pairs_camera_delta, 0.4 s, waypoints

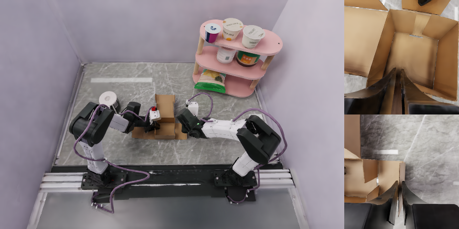R 76 62 1012, -10 -20 98, 99 1 10, 10. L -75 64 1038, 86 9 50, 20 85 -49, 12. Camera 949, 3 -51 -86

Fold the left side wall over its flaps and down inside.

R: position x=+7 y=+0 z=+0 rotation rx=+0.2 ry=+4.3 rz=-0.4 grip=+1 | L: position x=-5 y=+3 z=+7 rotation rx=-1.1 ry=-2.5 rz=-0.4 grip=+1
